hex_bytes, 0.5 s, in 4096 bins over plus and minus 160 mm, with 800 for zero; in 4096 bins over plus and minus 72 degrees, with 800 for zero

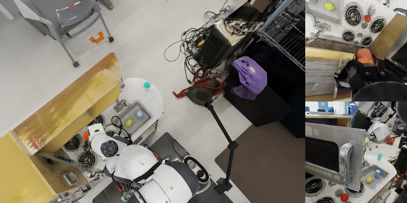R -346 1114 112, -50 84 21, -44 -4 -89, 57. Camera 1478, 0 96 27, 100 0 0

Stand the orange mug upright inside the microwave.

7DA83780D7F87F67E6CEB
